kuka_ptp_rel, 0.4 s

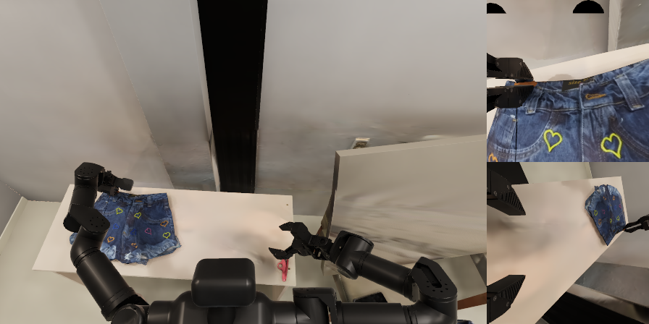R joints -21 -111 52 -143 -67 3 13, 322 -186 151, 35 65 -67, 88 -48 -1, 96. L joints 82 135 44 -35 15 -20 -48, 598 551 65, 30 19 -93, -94 23 -26, 9. Camera -81 -46 1304, 56 -1 -83, -1 -100 1

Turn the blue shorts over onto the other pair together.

R: PTP_REL {A1 -0.08, A2 -0.87, A3 0.88, A4 -0.26, A5 0.30, A6 -0.98, A7 0.00}
R: GRIP(96.8)
L: PTP_REL {A1 1.86, A2 1.19, A3 0.38, A4 4.14, A5 0.80, A6 -2.44, A7 -0.06}
L: GRIP(0.0)
